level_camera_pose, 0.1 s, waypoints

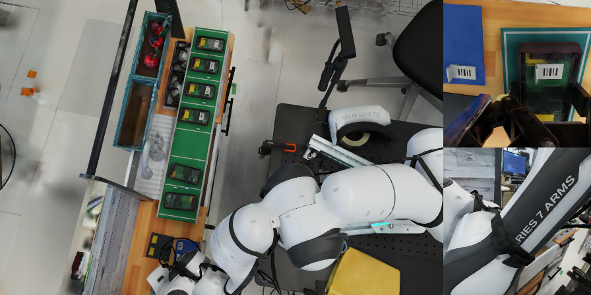R -172 1278 -158, -17 98 1, -5 0 -100, 60. Camera 1291, 0 97 25, 100 0 0
R457819211483598501495500400060

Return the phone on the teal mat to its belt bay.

R457818211483599501494500400019
